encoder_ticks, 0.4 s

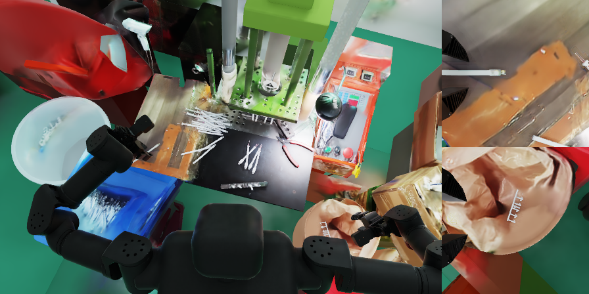R joints -58 -100 109 -91 31 -24 17, 179 -566 -197, 15 8 -99, 86 49 17, 42. L joints -58 69 -48 -124 26 86 -57, 426 318 30, 16 -21 -96, -79 -61 0, 33. Camera 2 2 1146, 37 2 -93, 0 -100 -2
1388,909,3292,1014,2399,1778,2237,42,1393,2834,1504,638,2344,3029,1395,33

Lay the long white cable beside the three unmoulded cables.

1388,909,3292,1014,2399,1778,2237,42,1394,2836,1498,647,2366,3017,1423,34
